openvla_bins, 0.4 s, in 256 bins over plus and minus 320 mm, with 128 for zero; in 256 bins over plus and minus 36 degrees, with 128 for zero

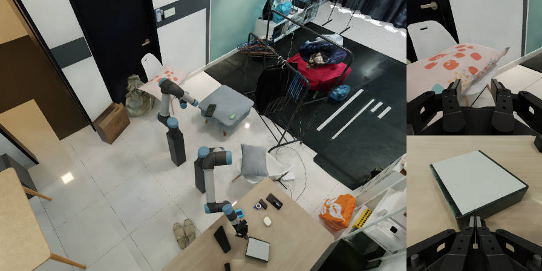R 334 794 1822, 53 83 15, -73 54 -41, 1. L -289 -514 2914, -22 -61 76, 97 -5 24, 43. Camera 2728, 0 -60 -80

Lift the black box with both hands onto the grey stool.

129 128 128 128 128 128 2 128 128 128 128 128 128 128
